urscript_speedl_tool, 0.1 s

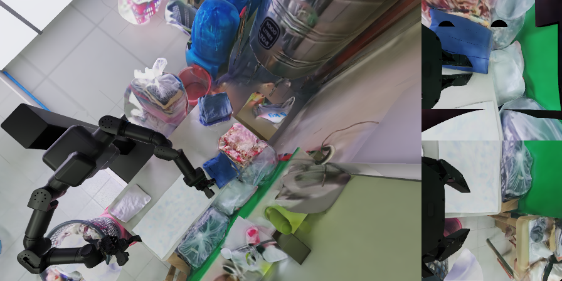R -499 1293 -588, 33 86 -39, -67 -8 -74, 107. L 29 1412 -172, 48 88 -1, -65 34 -68, 20. Camera 1438, 1 99 11, 100 -1 0

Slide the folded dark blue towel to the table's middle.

speedl(in_tool([0.000, 0.000, 0.000, 0.00, 0.00, 0.00]), a=5) # right
rq_move(2) # right
speedl(in_tool([0.000, 0.000, 0.000, 0.00, -0.02, 0.01]), a=5) # left
rq_move(255) # left
